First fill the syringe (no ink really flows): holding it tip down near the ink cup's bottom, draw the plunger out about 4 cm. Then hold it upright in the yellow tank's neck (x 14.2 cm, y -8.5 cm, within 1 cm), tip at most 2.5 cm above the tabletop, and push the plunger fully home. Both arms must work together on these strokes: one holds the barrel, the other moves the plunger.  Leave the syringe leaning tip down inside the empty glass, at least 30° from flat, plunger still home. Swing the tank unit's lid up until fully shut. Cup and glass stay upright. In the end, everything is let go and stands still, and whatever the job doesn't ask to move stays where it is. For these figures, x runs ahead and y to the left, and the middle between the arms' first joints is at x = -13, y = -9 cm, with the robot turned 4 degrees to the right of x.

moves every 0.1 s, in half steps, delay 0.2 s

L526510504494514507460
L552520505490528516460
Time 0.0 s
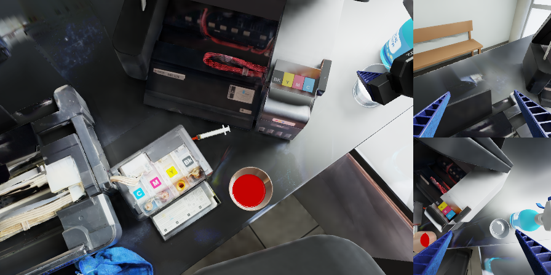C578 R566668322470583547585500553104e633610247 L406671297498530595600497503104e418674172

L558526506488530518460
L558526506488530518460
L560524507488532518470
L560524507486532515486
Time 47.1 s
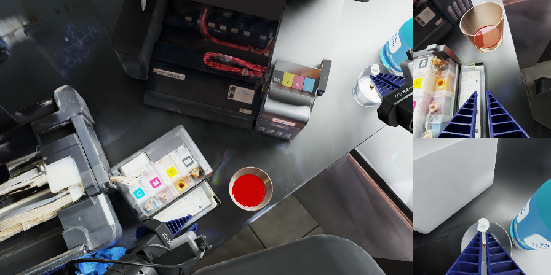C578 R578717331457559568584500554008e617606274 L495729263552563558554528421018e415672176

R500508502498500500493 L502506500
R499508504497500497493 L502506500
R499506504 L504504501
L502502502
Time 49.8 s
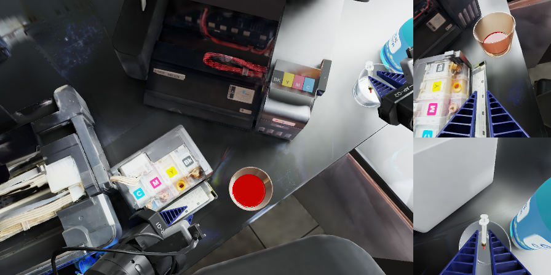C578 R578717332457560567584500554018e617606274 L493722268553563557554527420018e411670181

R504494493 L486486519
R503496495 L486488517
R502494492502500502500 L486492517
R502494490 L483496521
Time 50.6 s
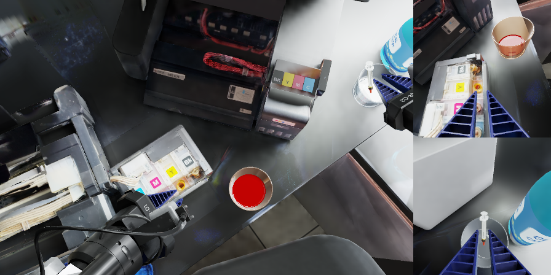C578 R580715329456558568584500554018e620606271 L488718274553562558554527421018e407667187

R504496493 L498500500
R504492493 L501496494
R502494492 L501496494
R502490492503500503500 L507486495503502497500
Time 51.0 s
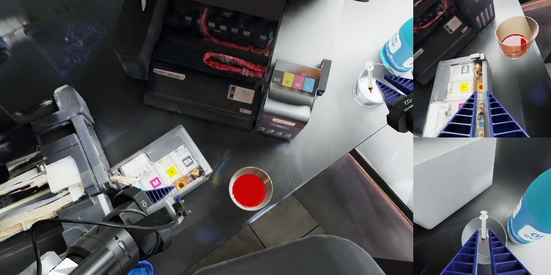C578 R581714328455557569584500554018e622606268 L487718275552563558554528421018e406666188

R502486490507500506500 L507476497506504493500
R504486491505500505500 L507474497506504493500
R504486491503500503500 L507476495506502493500
R504482491505500503500 L509472496506502491500
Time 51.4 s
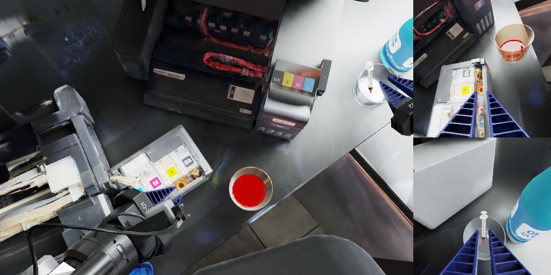C578 R581712327454553571584500555018e624606265 L488714275555559558554528421018e405664187

R502482490505500503500 L507474495504504491500
R500494492 L505486497503502495500
R497500495 Le504504493
hold
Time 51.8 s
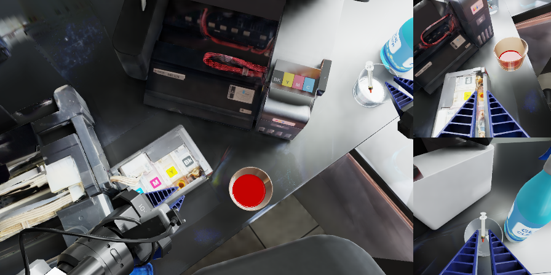C578 R582708326453550573584499554018e624604263 L490709275560554559554527421018e403661186

hold
hold
hold
hold
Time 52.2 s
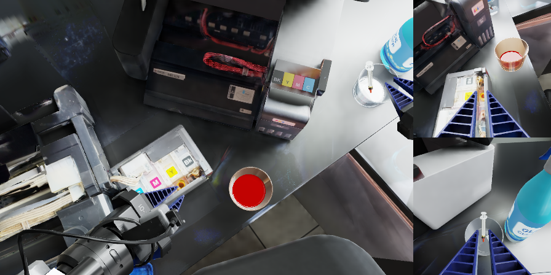C578 R582708326453550573584500554018e624604264 L490709275560553560554528421018e404662185

hold
hold
hold
hold
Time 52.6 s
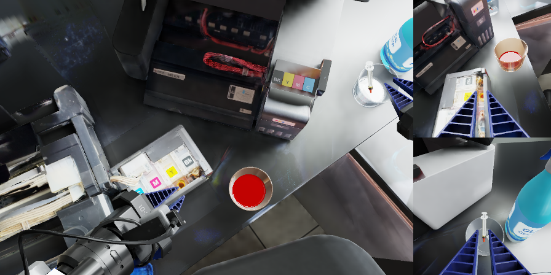C578 R582708325453550573584500554018e624604263 L490709275560553560554528421018e404662185

hold
hold
hold
hold
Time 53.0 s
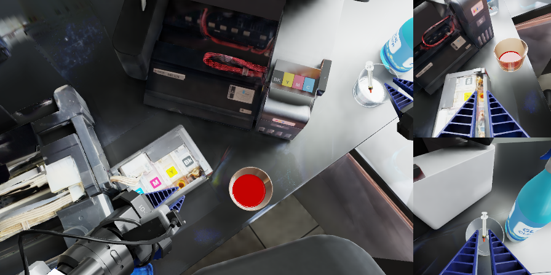C578 R582708325453550573584500554018e624604263 L490709274560553560554528421018e404662185

hold
hold
hold
hold
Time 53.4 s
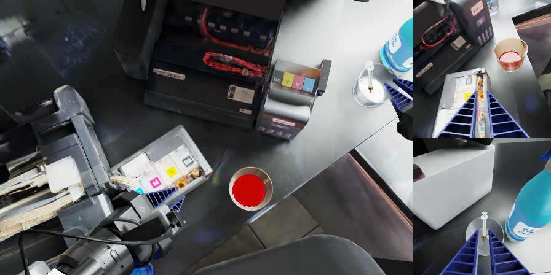C578 R582708325453550573584500554018e624604263 L490709274560553560554528421018e404662185

done
